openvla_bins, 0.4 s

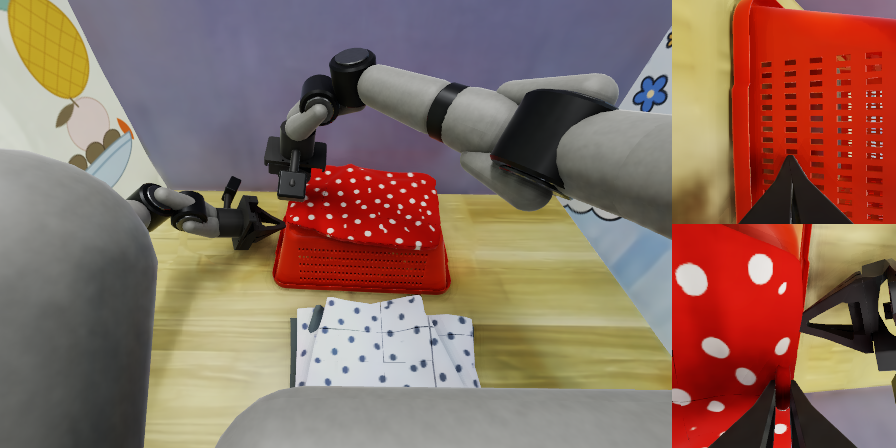R -80 -67 631, -15 64 76, -99 -10 -11, 9. L -118 1 703, 82 3 58, 48 -60 -64, 0. Base. Camera 548, 0 -70 -71

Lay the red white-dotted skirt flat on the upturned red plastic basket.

128 128 128 128 129 128 63 128 128 128 128 128 128 0 128 128 128
